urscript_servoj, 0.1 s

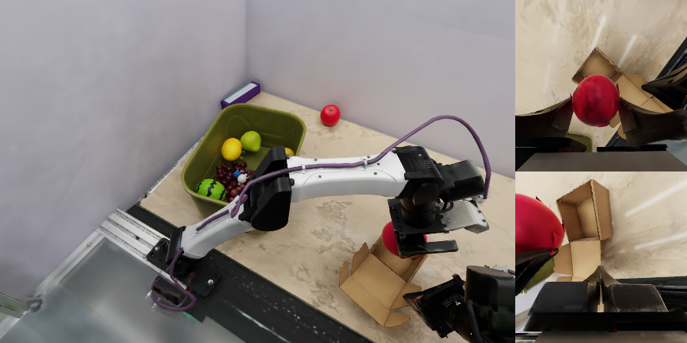R joints 24 41 29 -40 1 56, 178 -197 104, 56 23 -80, -38 -78 -49, 1. L joints -57 136 137 -66 3 7, 281 -139 147, 18 -39 -90, -91 -42 1, 78. Camera -133 13 741, 55 31 -78, 50 -87 1
servoj([0.4222, 0.7084, 0.4984, -0.7050, 0.0176, 0.9769]) # right
rq_move(251) # right
servoj([-0.9969, 2.3652, 2.3930, -1.1521, 0.0586, 0.1213]) # left
rq_move(23) # left

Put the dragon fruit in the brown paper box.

rq_move(255) # right
servoj([-0.9992, 2.4127, 2.4507, -1.1450, 0.0262, 0.0751]) # left
rq_move(53) # left
